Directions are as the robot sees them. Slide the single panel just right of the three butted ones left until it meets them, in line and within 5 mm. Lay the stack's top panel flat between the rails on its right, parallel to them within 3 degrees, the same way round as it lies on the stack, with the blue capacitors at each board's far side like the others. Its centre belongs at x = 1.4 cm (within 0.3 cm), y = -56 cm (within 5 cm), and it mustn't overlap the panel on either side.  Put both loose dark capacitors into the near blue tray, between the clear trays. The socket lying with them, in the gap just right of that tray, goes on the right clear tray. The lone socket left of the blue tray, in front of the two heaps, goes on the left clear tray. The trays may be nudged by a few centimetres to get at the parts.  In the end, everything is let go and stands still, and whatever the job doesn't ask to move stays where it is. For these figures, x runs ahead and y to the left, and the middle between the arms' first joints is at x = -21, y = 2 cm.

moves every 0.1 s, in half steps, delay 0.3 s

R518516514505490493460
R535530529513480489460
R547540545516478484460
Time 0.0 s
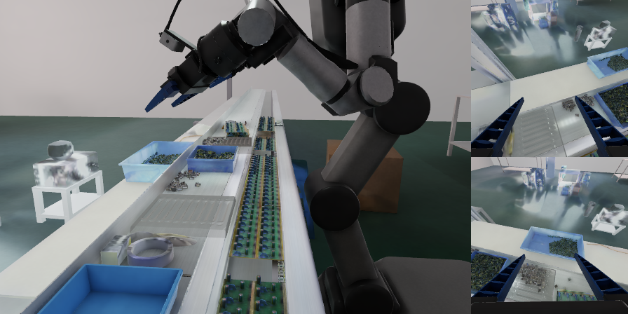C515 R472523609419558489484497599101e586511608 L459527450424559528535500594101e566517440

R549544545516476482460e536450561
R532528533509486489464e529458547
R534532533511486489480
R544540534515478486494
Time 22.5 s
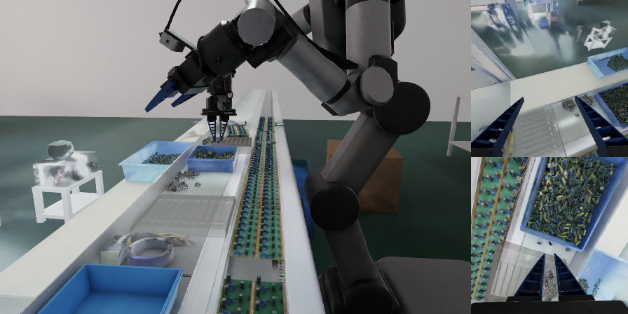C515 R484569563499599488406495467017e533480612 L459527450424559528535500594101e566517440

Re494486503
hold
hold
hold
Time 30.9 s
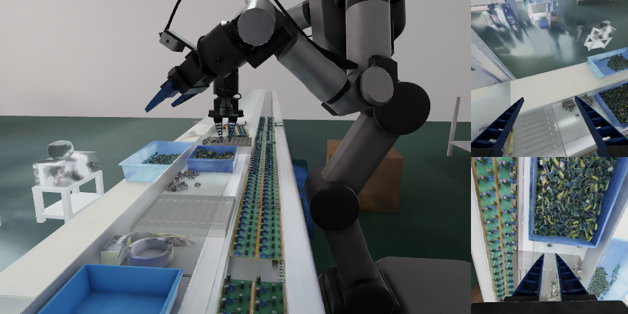C515 R492569563500600500400500491021e527472610 L459527450424559528535500594101e566517440

hold
hold
hold
hold
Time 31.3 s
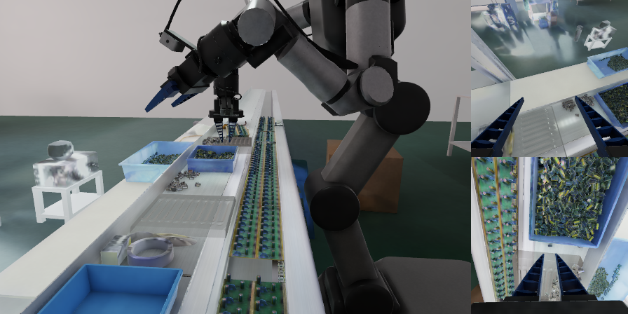C515 R492569563500600500400500491021e527472609 L459527450424559528535500594101e566517440

R500520500
R500536500
R506538499
R504530500
R502526500
R504524502
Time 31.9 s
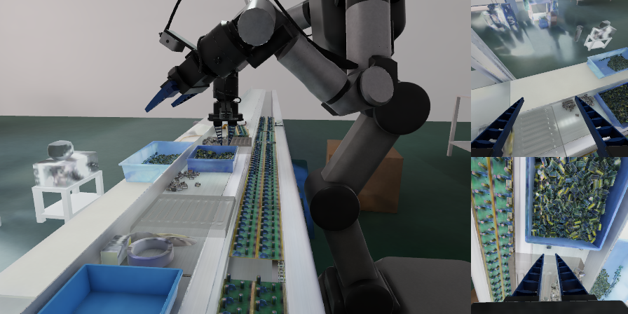C515 R491574563500600500400500491021e527474608 L459527450424559528535500594101e566517440

R504522500
R504516500
R502514500
R502514502
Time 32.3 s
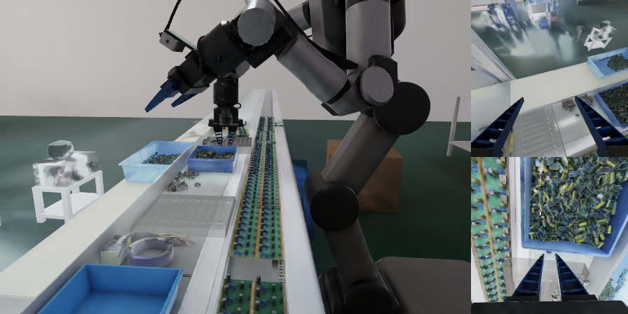C515 R491578563500600500400500491021e527476607 L459527450424559528535500594101e566517440

R502516502
R504516500
R504510500
R504506500
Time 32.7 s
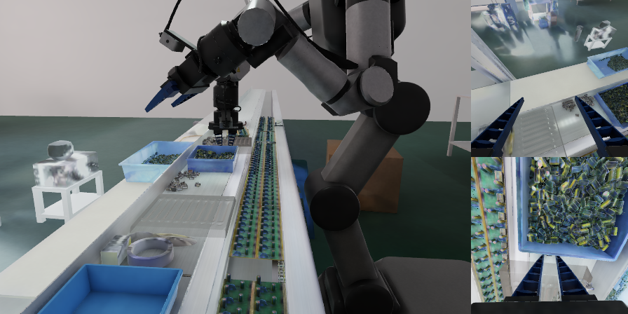C515 R491580563500600500400500491021e527477606 L459527450424559528535500594101e566517440

hold
hold
hold
R502502500500500500487
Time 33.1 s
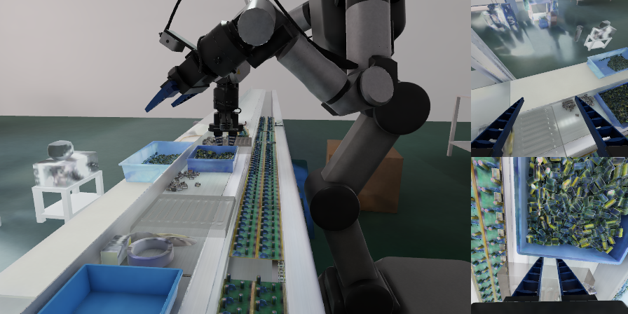C515 R491581563500600500400500491021e527478606 L459527450424559528535500594101e566517440

R500502500500500500487
R500500500500500500493
R500500500500500500495
R500500500500500500495
R500500500500500500495
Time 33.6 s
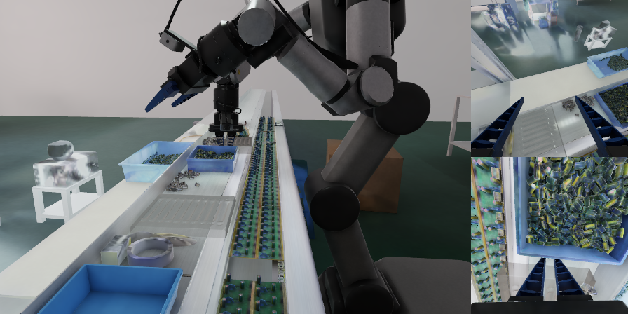C515 R491582563500600500400500491013e527478606 L459527450424559528535500594101e566517440

R500500500500500500504
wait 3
R500476500
R500452500
R493430491498504500500
R492420483498506502500
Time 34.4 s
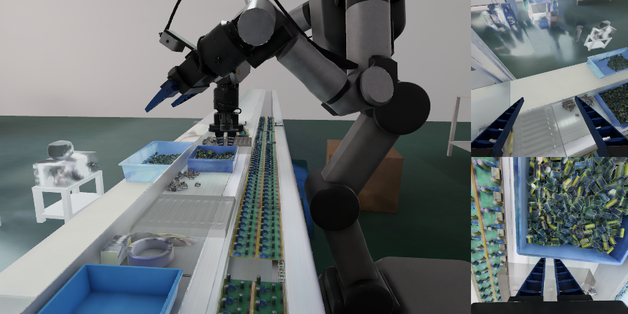C515 R492581563501600501400501491014e527477606 L459527450424559528535500594101e566517440

R489444467500520502500
R489472455500532502500
R490492447498536500500
R490496447500536502500
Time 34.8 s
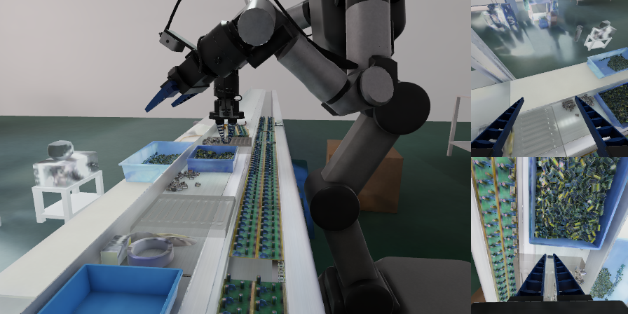C515 R492568560501600500400501499013e526473607 L459527450424559528535500594101e566517440

R492496467500522502500
R493508475498512500500
R492518479500516500500e489500473
R496518478500512500500e487498475
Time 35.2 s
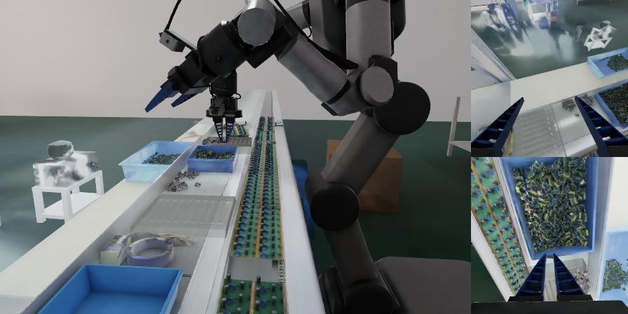C515 R491567551500600500402500522014e523474601 L459527450424559528535500594101e566517440

R497516492
R498516498
R500516500
R500514500
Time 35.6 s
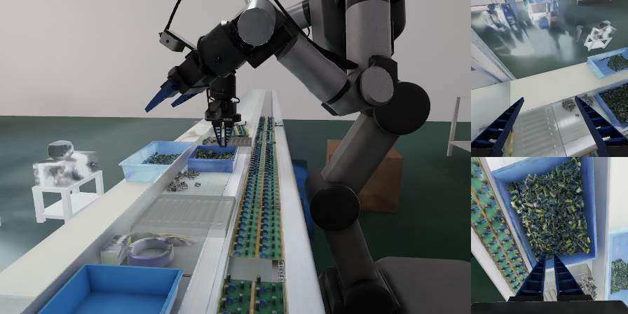C515 R490571547500600500404500529014e521475597 L459527450424559528535500594101e566517440

R498514500
R498512500
R500512502
R500512500
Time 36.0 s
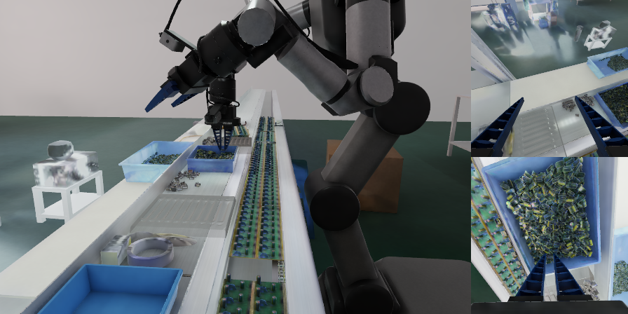C515 R490574547500600500404500529014e521476596 L459527450424559528535500594101e566517440

R500508500
hold
hold
hold
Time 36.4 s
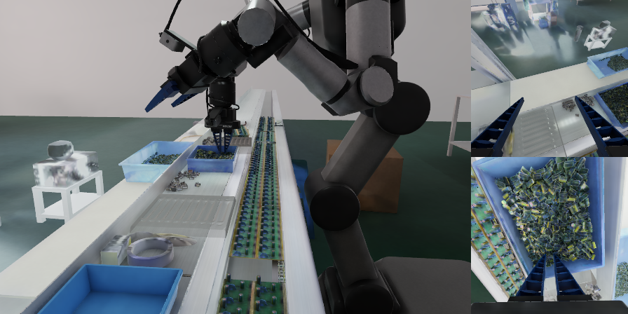C515 R490576547500600500404500530014e522477595 L459527450424559528535500594101e566517440

R500500500500500500514
R500500500500500500506
hold
hold
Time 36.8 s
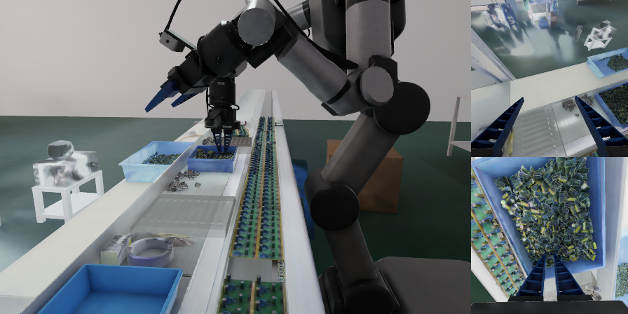C515 R490576547500600500404500529017e522477595 L459527450424559528535500594101e566517440

hold
hold
hold
R496472504
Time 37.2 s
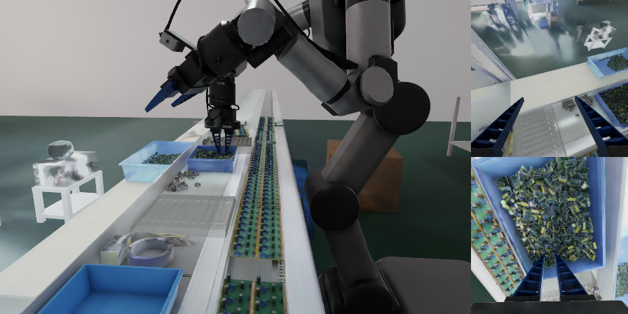C515 R490576547500600500404500529020e522476596 L459527450424559528535500594101e566517440

R495444507
R476450517491512507500
R466472526483522512500
R464492542481528510500
R462498542479528510500
R462502544483526510500
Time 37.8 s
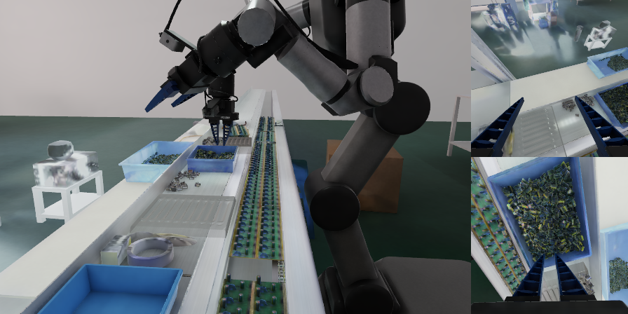C515 R486568551496600494407499537020e523473602 L459527450424559528535500594101e566517440

R470502537485522508500
R475502529486518505500
R486500520494510503500
R490500515494508503500
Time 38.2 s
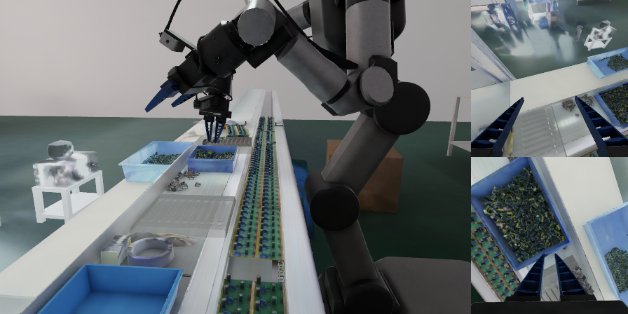C515 R479569558487598483415498552020e528473611 L459527450424559528535500594101e566517440

R487498511492508505500
R488500515494510503500
R489500511496508502500
R489500511496506502500
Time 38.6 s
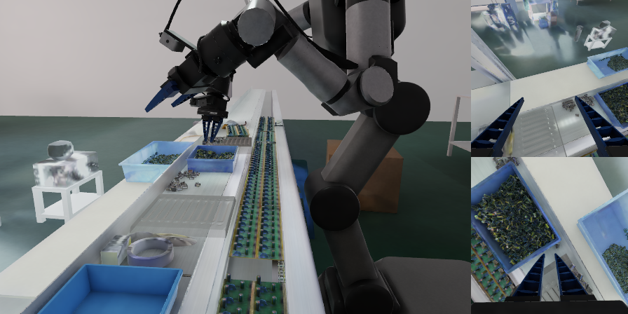C515 R476569561483596478419499558020e531473615 L459527450424559528535500594101e566517440

R491500511496506502500
R491498511494506503500
R491498509494506503500
R493500509498506500500
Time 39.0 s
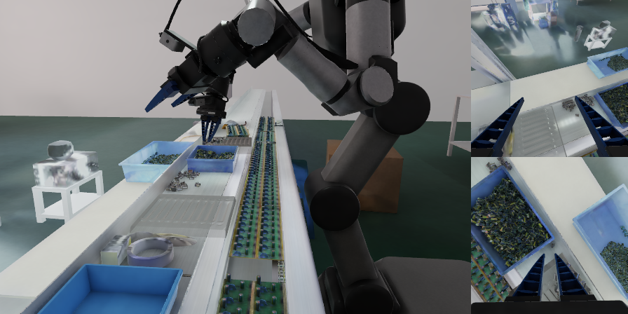C515 R474569563481595477421499562020e533474616 L459527450424559528535500594101e566517440

R496500502
hold
R500496498
hold
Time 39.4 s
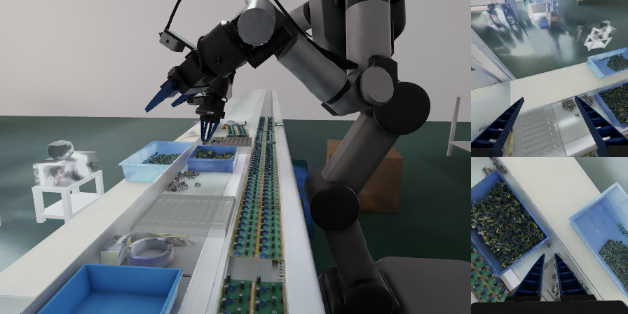C515 R473569565480595475423500564020e534474617 L459527450424559528535500594101e566517440

hold
hold
hold
hold
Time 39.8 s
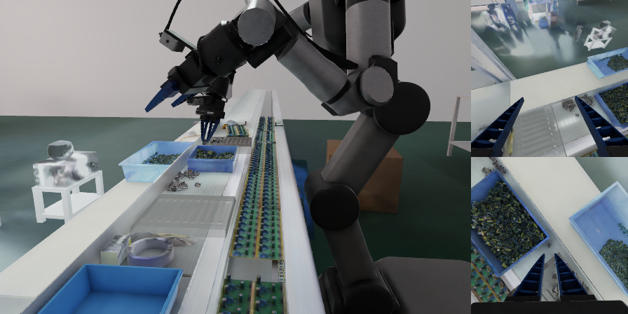C515 R473569565480595475423500564020e533474616 L459527450424559528535500594101e566517440

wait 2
R493520495
R491536491
R495538490
R499534494
R497528494
R500526496
R500522498
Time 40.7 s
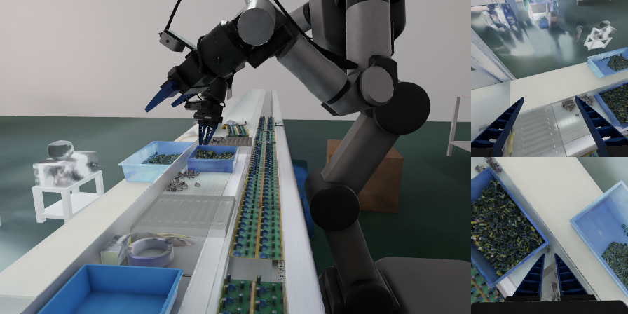C515 R471574563479595475423500564020e532477613 L459527450424559528535500594101e566517440

R502518498
R502516498
R502516498
R502516498
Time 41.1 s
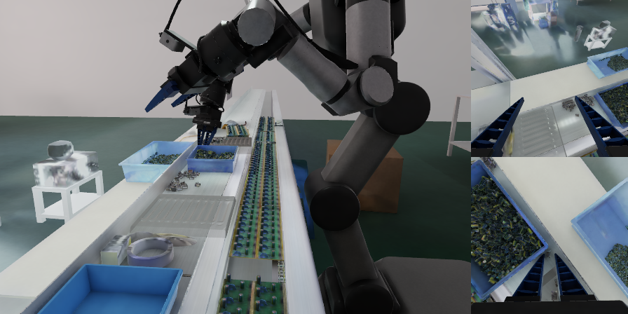C515 R470578562479595475424500564020e532479611 L459527450424559528535500594101e566517440

R500516498
R502512498
R502508500
R502504500
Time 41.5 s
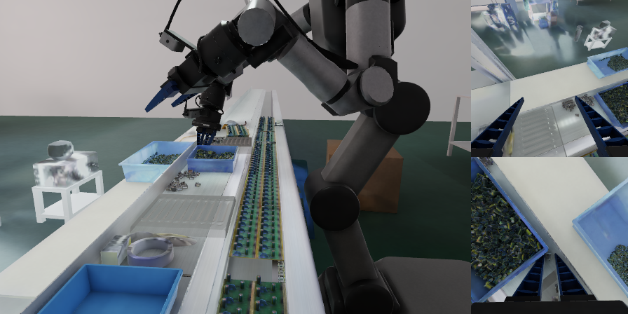C515 R469580561479595475423500564019e531481610 L459527450424559528535500594101e566517440

R502504500
R502504500
R502504500
hold
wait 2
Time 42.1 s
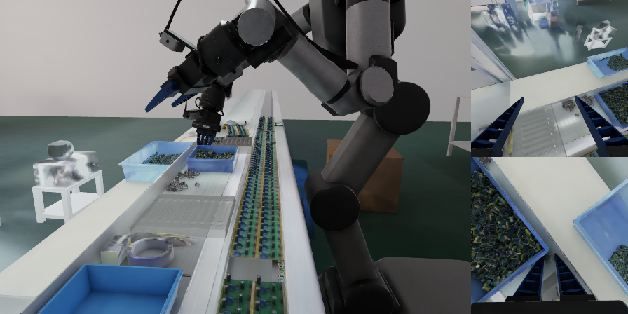C515 R470581561479595475423500564019e531481609 L459527450424559528535500594101e566517440

R500502500500500500488
R500500500500500500488
R500500502500500500494
hold
hold
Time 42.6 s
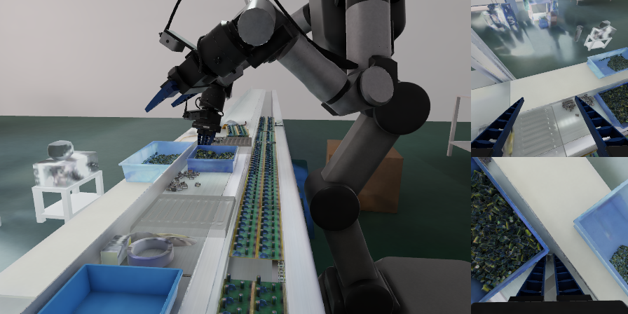C515 R470581561479595475423500564009e531481609 L459527450424559528535500594101e566517440

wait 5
R504480504
R509462509
R512440519
R516426522
R533446531
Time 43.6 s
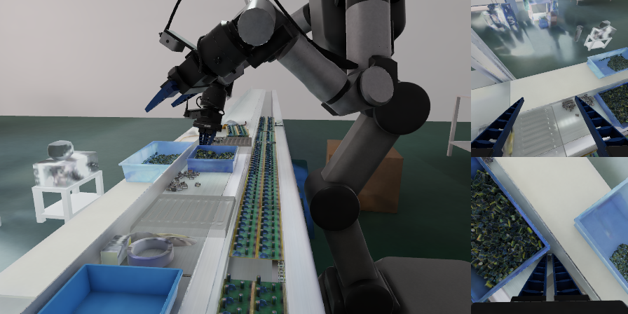C515 R471578562480595475423501564009e533479612 L459527450424559528535500594101e566517440

R550472535
R543492528
R547498527
R553498531
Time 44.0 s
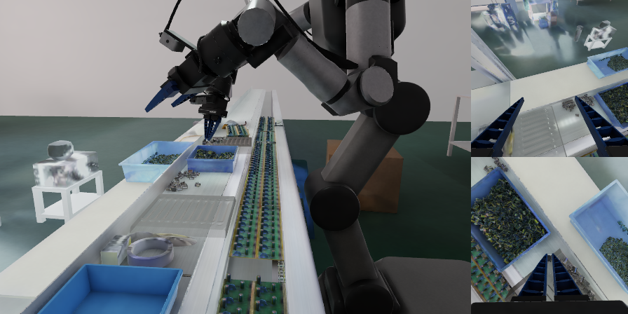C515 R478568568479595475423500564009e537472621 L459527450424559528535500594101e566517440

R549502531e544494532
R541506524e537500524
R536506520
R532508521
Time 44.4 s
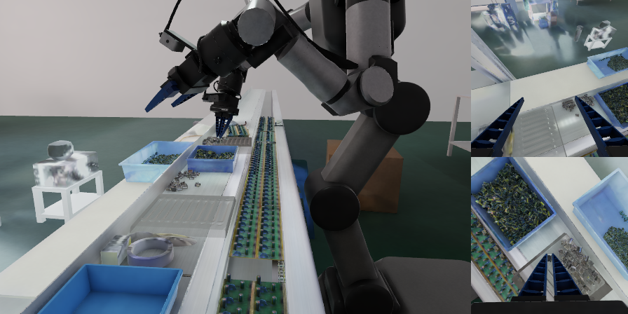C515 R487568574479595475423500564009e544469628 L459527450424559528535500594101e566517440

R526506515
R515512508
R506516503
R502516502
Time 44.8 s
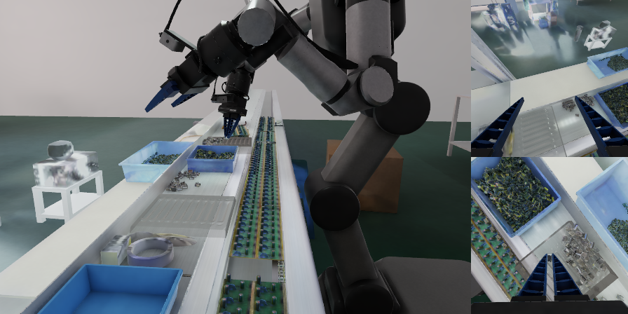C515 R494569578479595475423500564009e550469631 L459527450424559528535500594101e566517440

R504514502
R502514502
R502514500
R502512500
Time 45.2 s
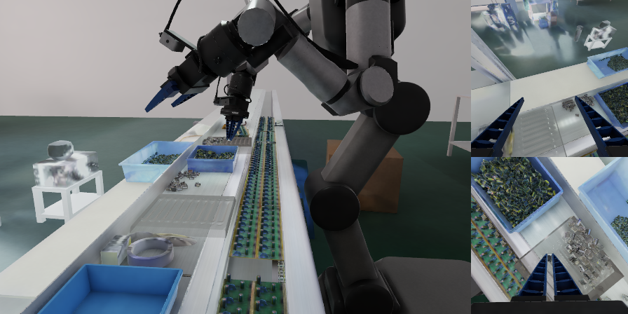C515 R495571578479595475423500564009e551469632 L459527450424559528535500594101e566517440

R502510500
R500506502
hold
hold
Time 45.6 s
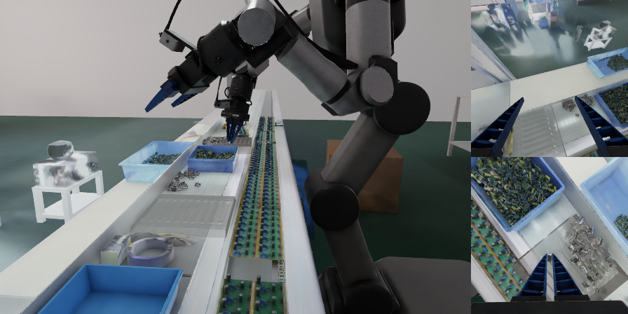C515 R495574578479595475423500564009e551470631 L459527450424559528535500594101e566517440

hold
R500500500500500500517 L505514510492514497460
R500500498500500500517 L510528517483526494460
R500500498500500500511 L512534521481532490460e496470438
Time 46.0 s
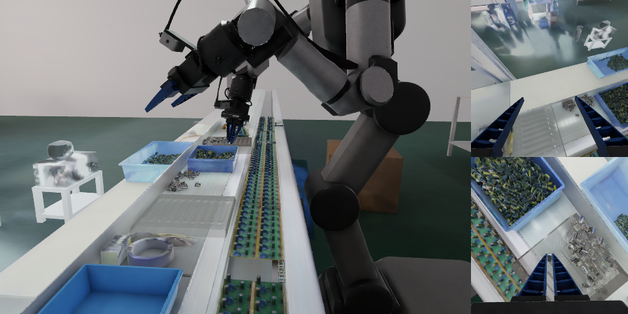C515 R495574579479595475423500564009e551471631 L459527450424559528535500594101e565516439

L510532523479532490460e495464428
R500474500 L514538519477532490465
R500448500 L514536523479532490481
R489430495 L512532521481530492495e481464454
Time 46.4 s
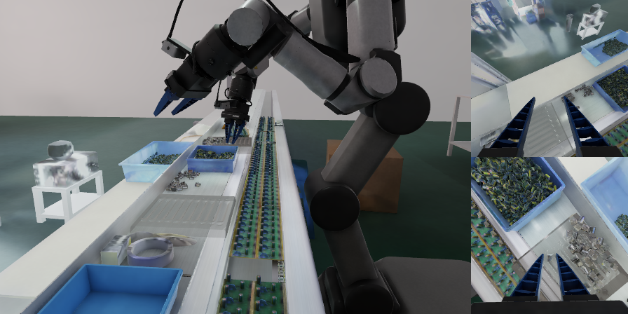C515 R495574578479595475423500564024e551470632 L461533454434567534553510584040e564512432

R483424490 L510530521483530492500e478458448
R483444490 L509524511487520493500
R476448484 L505518514487518495500
R473444477 L508522515485522495500e477466468
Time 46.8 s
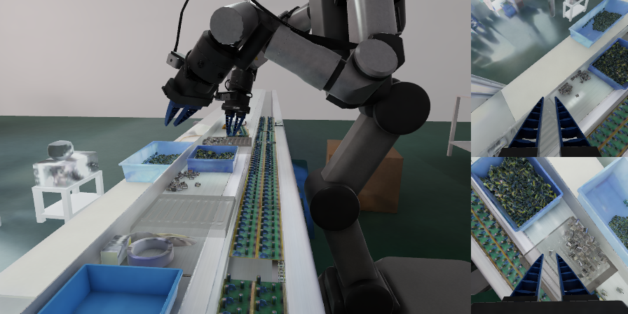C515 R495563578480595475423501564024e551465633 L464540458447576537571517568021e561506423

R467442473 L507522513487522495500e476460464
R478468484 L511528513483524492500
R491488495 L512532519481530492500
R498496498 L510532523479532492500e454466487
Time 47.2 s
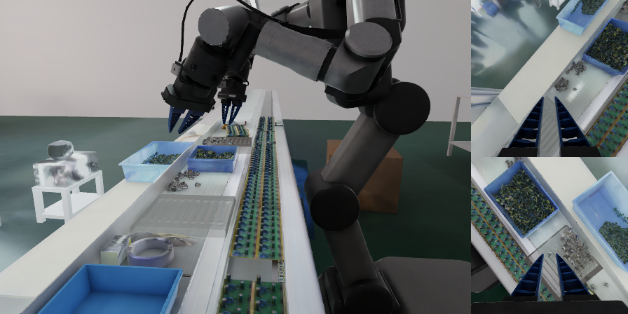C515 R491553574480595476424500564024e549461633 L465544460454581537581520556021e556501418

L512532521479530490500e452460487
L512532519479532490500
L512532519479534492500
L510532521479532492500
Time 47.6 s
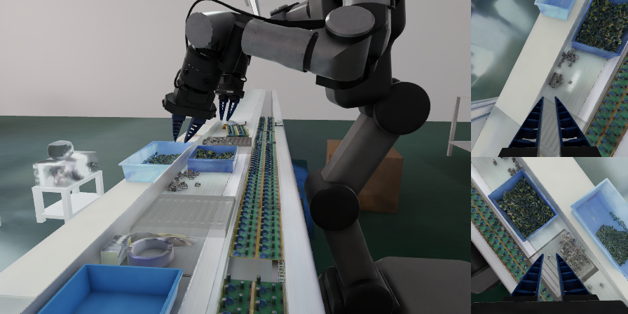C515 R490552574480595475423500564024e548461632 L468550464467588534592521534021e548495416

L510532523479532492500e449470511
L510532523481532492500e447466512
L512532515479532492500
L512532519479532490500
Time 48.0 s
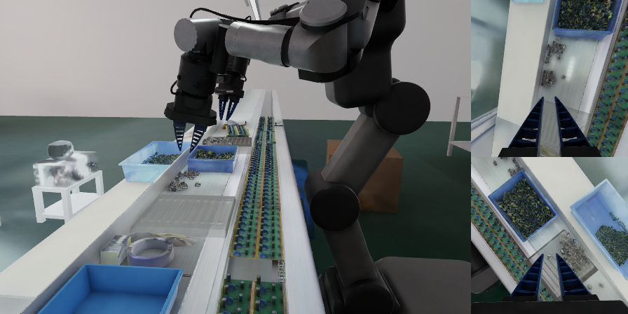C515 R490551573479595475423500564024e548460632 L470557469480594527598519508021e539492419

L510532523479532490500e449484535
L504518516487518495500e463474516
L505516512490516497500
L507520505487520495500
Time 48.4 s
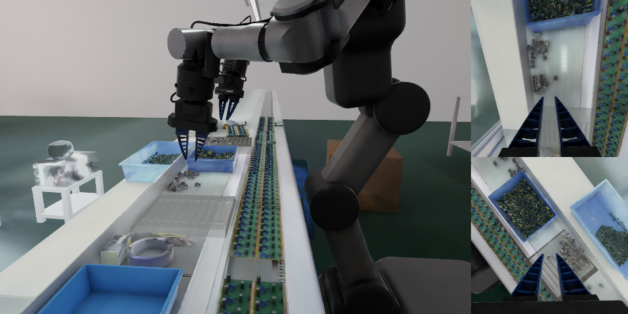C515 R490551573479595475423500564024e548460632 L473564472491598515598511483021e530488423

L507520513487520495500
L503510508492510497500e475476513
L503508508494510497500e475470509
L500508500492512499500
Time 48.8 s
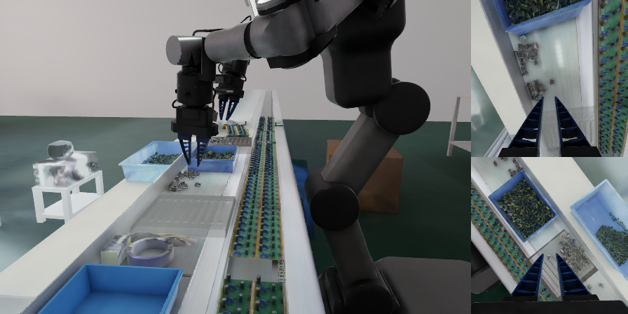C515 R490551573479595475423500564024e548460632 L474567474495600508595507471021e524486427

L502510504494510499500
L505510508494510497500
L503510506494510497500e480480516
L503510508494508499500e477476514
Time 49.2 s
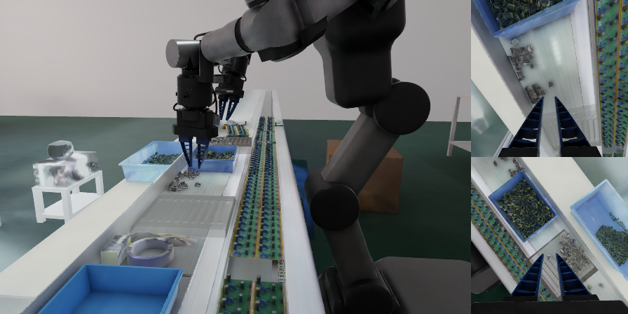C515 R490551573479595475423500564024e548460632 L474569475497600505593504464021e520482430

L500506498494506499500
hold
hold
hold
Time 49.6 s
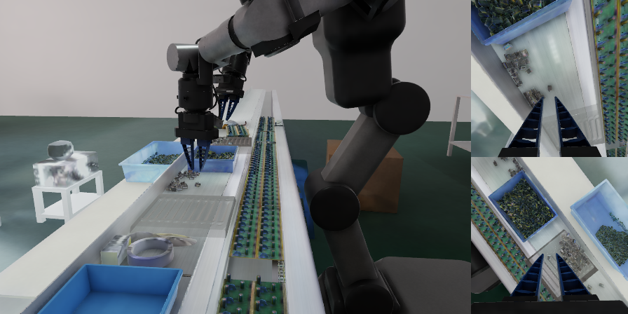C515 R490551573479595475423500564024e548460632 L475571476499600500591501458021e518481433

hold
L505518508
L505530510
L507530507
L502524502
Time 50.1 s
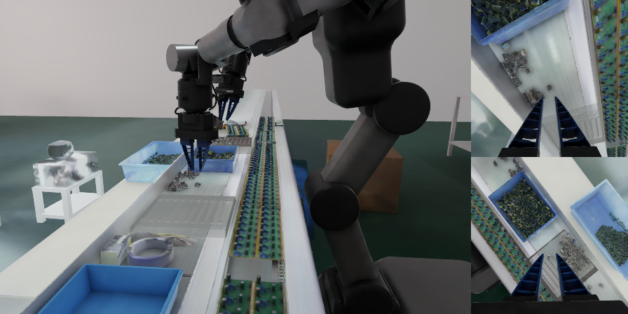C515 R490551573479595475423500564024e548460632 L475572477500600500591501458021e517481434

L500522500e495496507
L500520498e492492505
L500514496
L500508496
